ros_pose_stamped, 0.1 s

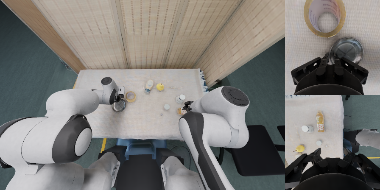R 329 -255 306, -2 2 -100, -100 4 2, 85. L 526 239 33, 0 0 -100, -100 -9 0, 15. Camera 223 -11 875, 38 3 -92, 5 -100 -1
right_pose: {position: {x: 0.3291, y: -0.2555, z: 0.3061}, orientation: {x: 0.693, y: -0.720, z: -0.014, w: 0.000}}
right_gripper: {position: 0.0850}
left_pose: {position: {x: 0.5257, y: 0.2393, z: 0.0332}, orientation: {x: -0.737, y: 0.676, z: -0.002, w: 0.000}}
left_gripper: {position: 0.0150}

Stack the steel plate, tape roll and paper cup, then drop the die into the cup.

left_pose: {position: {x: 0.5160, y: 0.2357, z: 0.0755}, orientation: {x: -0.737, y: 0.676, z: -0.001, w: 0.000}}
left_gripper: {position: 0.0000}
